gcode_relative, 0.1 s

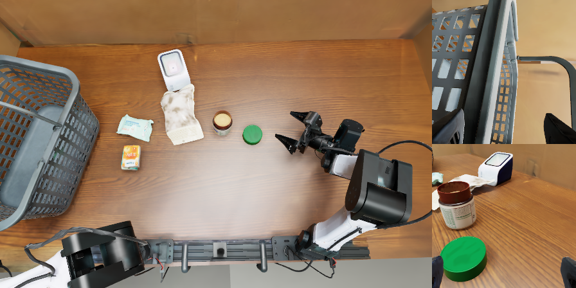R 371 -215 94, 58 79 -18, 80 -60 -2, 92. L 56 563 296, 83 52 -19, 15 12 98, 55. Camera 52 18 902, 31 -1 -95, -2 -100 0

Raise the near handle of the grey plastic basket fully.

T1 G91 G1 X0.0 Y0.0 Z0.0 A0.0 B0.0 C0.0 S91.8
T2 G91 G1 X4.7 Y-1.5 Z0.1 A0.4 B0.2 C-0.5 S54.3
